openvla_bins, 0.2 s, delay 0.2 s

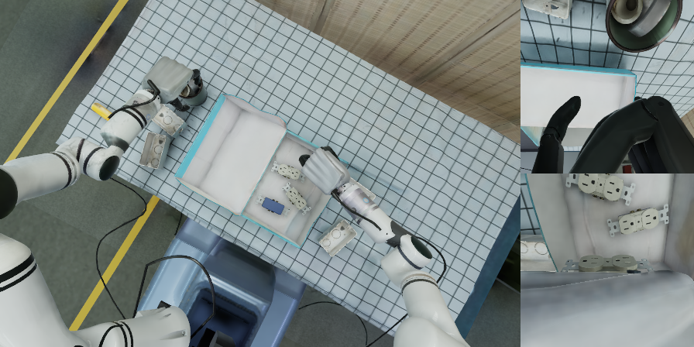R 163 -22 775, 5 -3 100, -82 -57 3, 66, tips -23 84 129, -37 137 142, -31 78 85, -43 79 67, -60 77 59. L -180 -204 744, 42 19 89, 37 -93 2, 57, tips 13 85 129, 30 132 147, 30 81 88, 41 81 70, 55 84 57. Camera 905, 0 -6 -100

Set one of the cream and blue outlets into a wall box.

98 117 124 109 94 151 51 128 128 128 128 128 128 128 128 128 128 128 128 128 128 128 135 143 119 134 138 170 143 128 128 128 128 128 128 128 128 128 128 128 128 128 128 128
